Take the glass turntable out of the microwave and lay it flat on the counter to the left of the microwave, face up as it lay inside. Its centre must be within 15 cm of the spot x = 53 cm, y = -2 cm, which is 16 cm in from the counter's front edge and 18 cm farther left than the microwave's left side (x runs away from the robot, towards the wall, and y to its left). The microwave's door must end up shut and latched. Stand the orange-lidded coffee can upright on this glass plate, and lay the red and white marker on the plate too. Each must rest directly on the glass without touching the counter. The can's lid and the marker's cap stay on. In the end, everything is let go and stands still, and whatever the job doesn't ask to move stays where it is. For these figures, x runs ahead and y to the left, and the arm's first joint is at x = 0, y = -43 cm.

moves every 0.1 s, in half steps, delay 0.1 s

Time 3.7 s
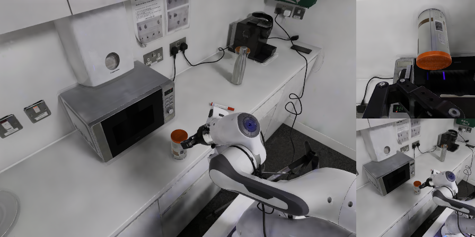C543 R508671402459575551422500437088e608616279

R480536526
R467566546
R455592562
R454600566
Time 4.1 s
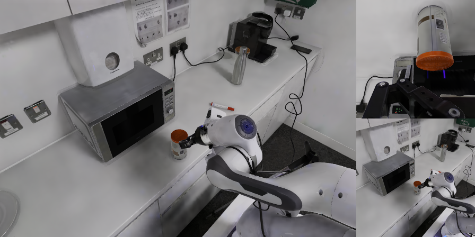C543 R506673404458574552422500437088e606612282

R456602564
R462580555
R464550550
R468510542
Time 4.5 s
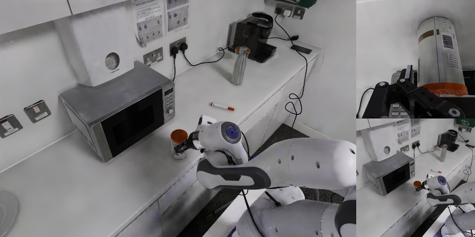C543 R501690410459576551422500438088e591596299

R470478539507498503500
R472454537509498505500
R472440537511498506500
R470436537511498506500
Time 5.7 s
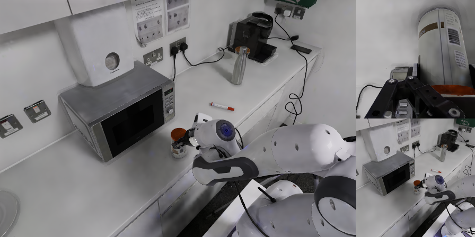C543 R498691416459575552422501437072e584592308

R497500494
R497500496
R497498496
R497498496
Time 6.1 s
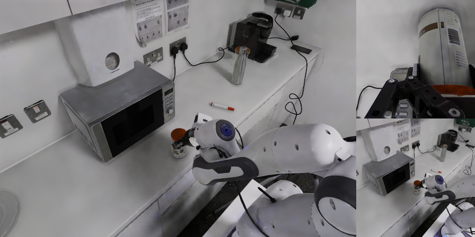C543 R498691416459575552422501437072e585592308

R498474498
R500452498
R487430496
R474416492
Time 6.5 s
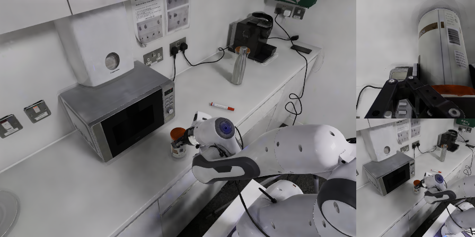C543 R497689416459576551422500437072e586592306

R432418479502492502490
R394424469502484500490
R355436453500480500490
R329446445498478498490
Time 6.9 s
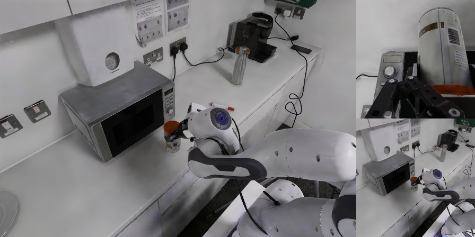C543 R488676413456574550425501434072e590594303

R319462432498476498490
R313476423498474498490
R315492408496470499490
R319502398494468499490
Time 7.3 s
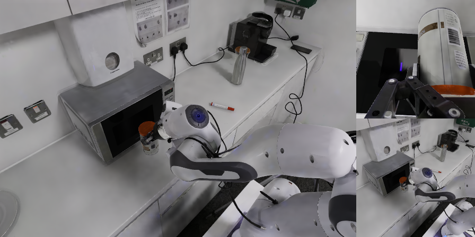C543 R464667401450574546434502425072e585592307

R322510391494468499490
R324514387494468499490
R315520398496468499490
R305526410496466499490
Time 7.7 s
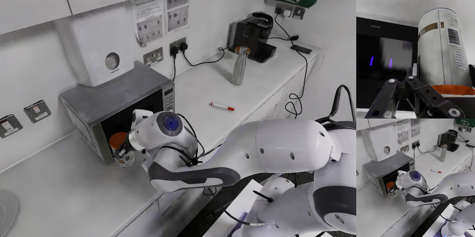C543 R443665386444574538446502416072e578590312

R292534441496470499490
R280542465494474499490
R271550499494480499490
R267558524494482501490
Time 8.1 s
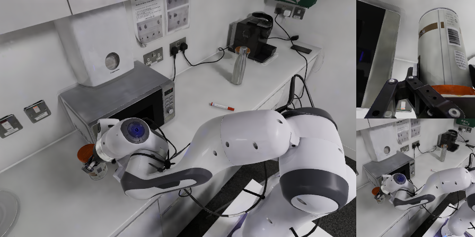C543 R419665372440574529460503408072e563588321

R268562546492484501490
R270564554492484501490
R287566551492486501490
R304566542494484501490
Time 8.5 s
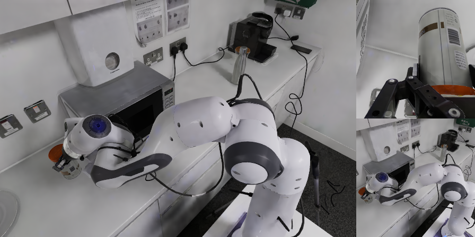C543 R391669375438575524468503405072e539595338

R346578527494486501490
R384588519496490501490
R423594511496492501490
R452594506498494500490
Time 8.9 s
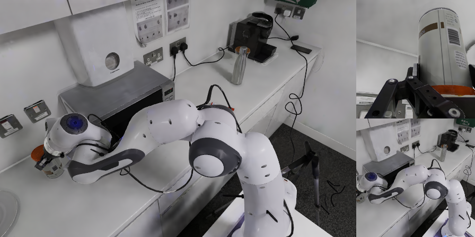C543 R368678381437575519472501404072e520608349

R470578501
R478562500
R482552499
R484546499
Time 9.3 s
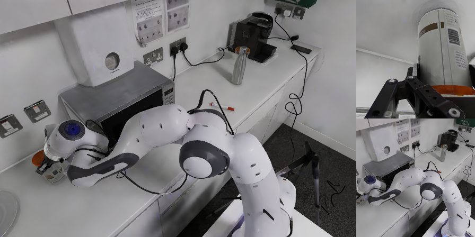C543 R365686381438576519473501404072e515613351

R486540498
R487536496
R487532496
R487530496
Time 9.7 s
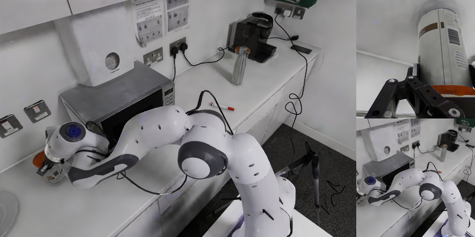C543 R365688382438576519473502404072e515614351

R487528496
R487528496
R489528498
R492520499
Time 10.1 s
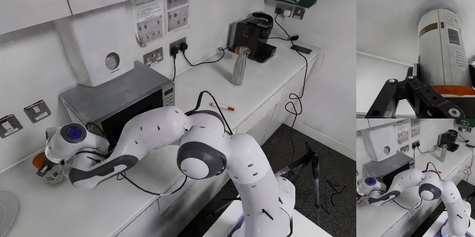C543 R364689381437575518474501403072e514614352

R496510499
hold
hold
hold
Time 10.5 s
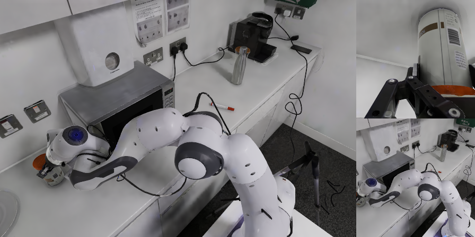C543 R363692381436575517474500403072e513616352

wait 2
R502498502500500498516
R502498502500500498516
R502498502500500498516
R504500499500500498511
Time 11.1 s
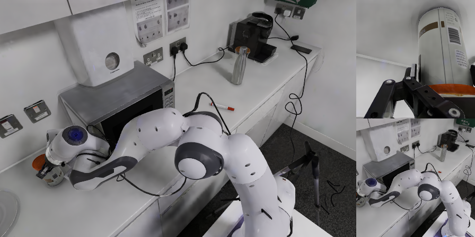C543 R363691381435574517474500403081e513616352

R506504499
R506506499
R506506499
R504504497
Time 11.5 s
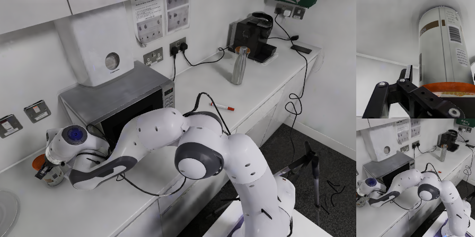C543 R363691381436575517474500403088e513616352

R504502497
hold
hold
hold
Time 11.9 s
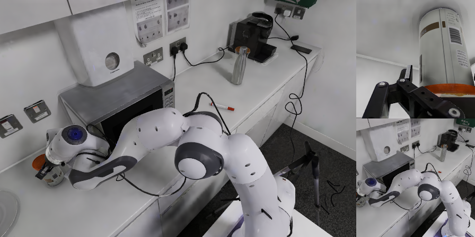C543 R363692381436575517474500403088e513616352

R517484493
R531466489
R562432482
R593404475
R629402469502502498484
R657416466501506496484
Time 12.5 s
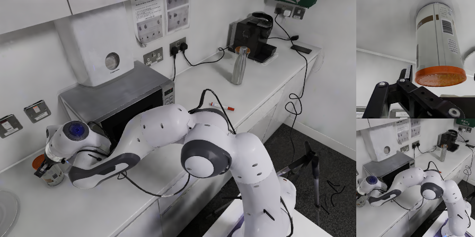C543 R367683379435574516475499403087e519610350

R690442457501510494460
R713464451501512492469
R728476459503514493460
R736480470503516495460
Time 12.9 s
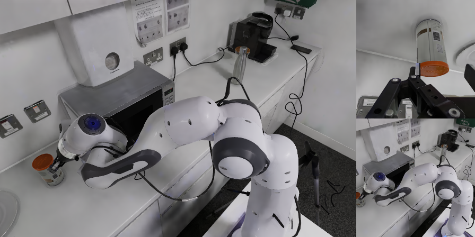C543 R387673373437576517471497404062e536597341

R736482506506518497460
R733484537506520499460
R719486576508520499461
R704490597506522499469
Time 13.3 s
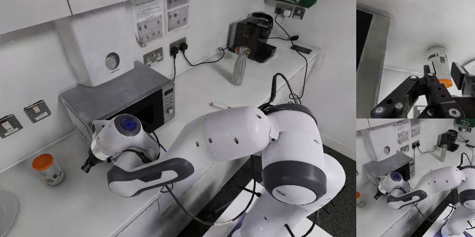C543 R417672373442578520464497407026e557589324

R684494610504520499478
R669498616502518498487
R654502623502516498500
R644502627500516498500
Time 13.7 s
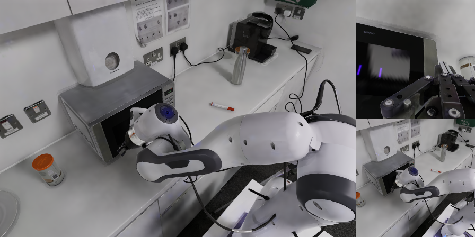C543 R445672392446579528454499411000e572589317

R636504628500516498500
R635506630500516498500
R631508635502516498500
R632510639502516498500
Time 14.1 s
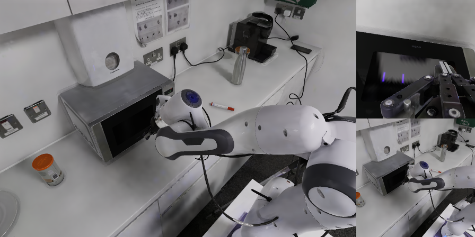C543 R463674409449580531447499415000e578589318

R628516641501516496500
R625522646501514496500
R613532646501514496500
R603536647501514496500
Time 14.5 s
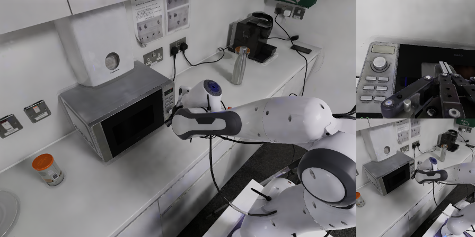C543 R486678431453581534439498421000e580589321

R583534635501512494500
R565530623503512493500
R540520599503508495500
R525512579503506495500
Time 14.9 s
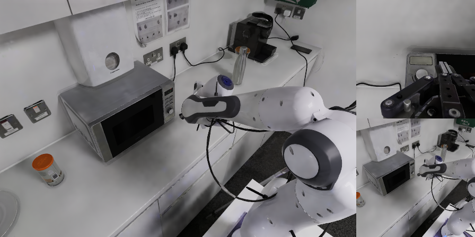C543 R500683446456582536434498425000e577589328

R509502557504502497500
R500496540
R495492529
R494490525
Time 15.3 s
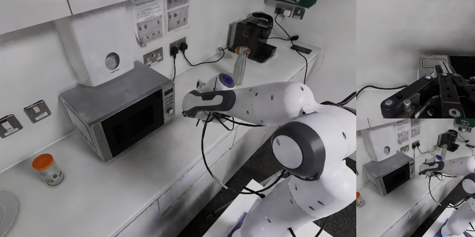C543 R504686453458583537432498426000e573588333

R496488523
R498490523
R497492521
R498496514
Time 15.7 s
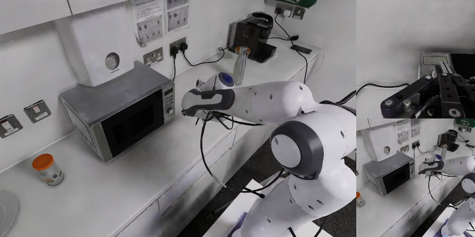C543 R503685454458582538433499426000e573588333

R499500508
hold
hold
hold
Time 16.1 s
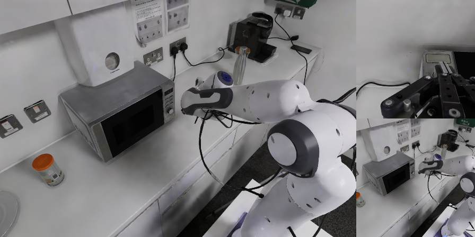C543 R503685456458583538432500426000e571589334

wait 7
R491518506
R480536515
R466564530
R457586546
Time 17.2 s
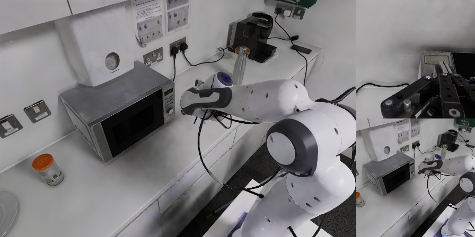C543 R502686456458583537433499426000e571589335

R453594558503504495500
R452598567505504493500
R460578563505504493500
R467558558505504495500
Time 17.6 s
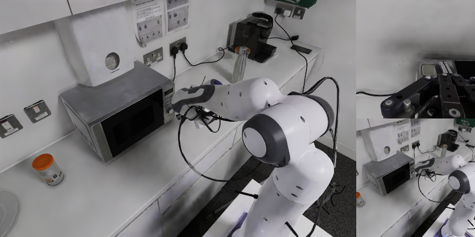C543 R496698460456582536434497425000e559591343

R473536549506504497500
R476518542504504497500
R479510536
R481506531
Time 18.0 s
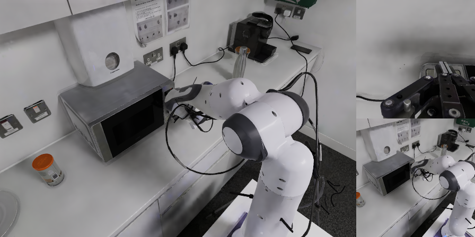C543 R492704465458583537434500425000e550594349

R480508528
R480510524
R483512519
R488512512
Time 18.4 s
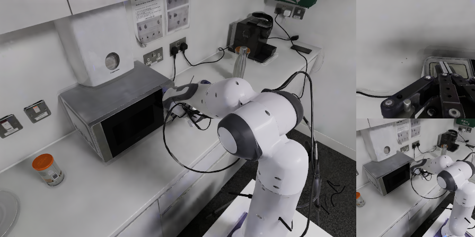C543 R490703468458583538434501425000e547595350

R506500497
R520488485
R545460464
R568436442
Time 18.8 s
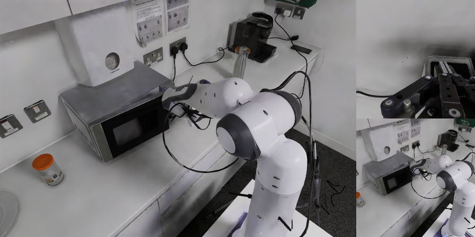C543 R490703469459583538434502425000e548594350

R570406432494506501500
R561386423492508501500
R539358427486510498500
R526338437483514497500
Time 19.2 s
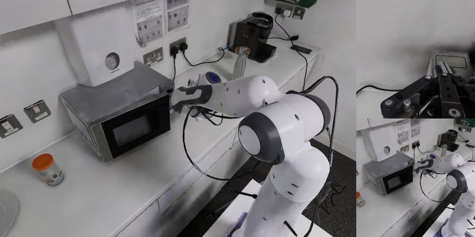C543 R499690465463585538433504426000e560590343

R506322448480516491500
R490314461482518487500
R467320471481518485500
R448334482481516483500
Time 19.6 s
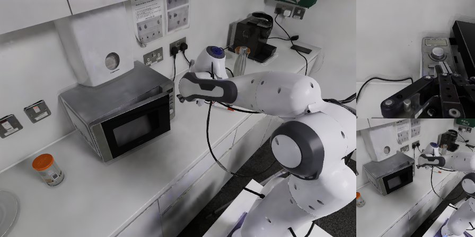C543 R500664457468589532430500429000e573588333

R438366490481514481500
R431392501483514481500
R421434515485512482500
R411464525487512484500
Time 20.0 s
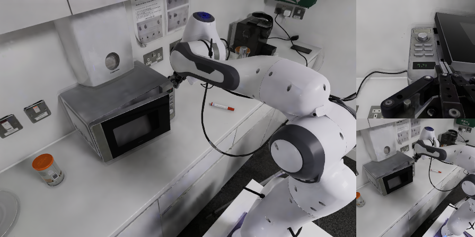C543 R493641452474593525427499431000e570588333

R400500530490510487500
R392522532492508489500
R405530528493508493500
R420528521493508495500
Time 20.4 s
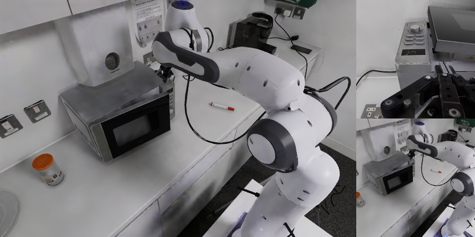C543 R481639454480596522426500433000e560590340

R446518515495506497500
R465510508496506499500
R476504504496506501500
R482504501496506501500
